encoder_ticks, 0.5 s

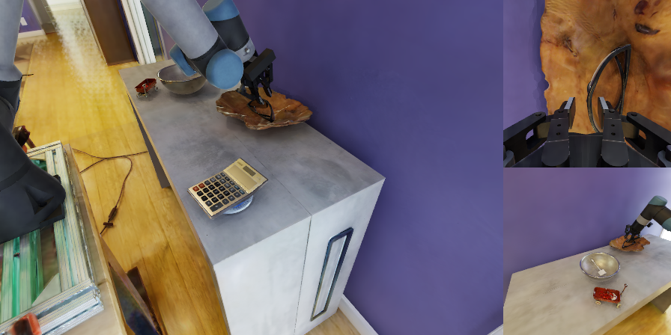R joints -183 -56 115 -176 -87 84, 644 119 73, 45 3 -89, -89 -6 -45, 28. Camera 197 -531 436, 39 66 -64, 84 -54 -4
-29,1413,3359,45,1058,3004,28

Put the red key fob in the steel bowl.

69,1293,3372,224,1045,2979,62
